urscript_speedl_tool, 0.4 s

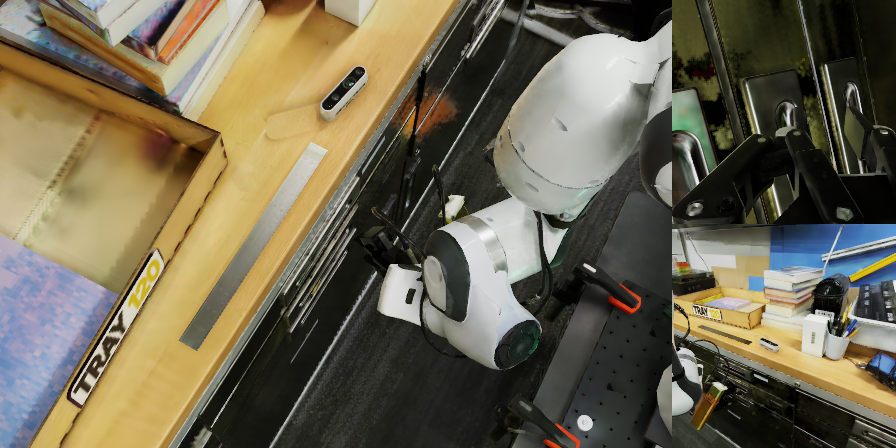R 48 1164 457, -47 64 61, 41 77 -50, 30. Camera 1300, 0 92 39, 100 0 0

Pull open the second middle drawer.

speedl(in_tool([-0.015, -0.021, 0.039, 0.01, 0.00, 0.02]), a=5)
rq_move(164)
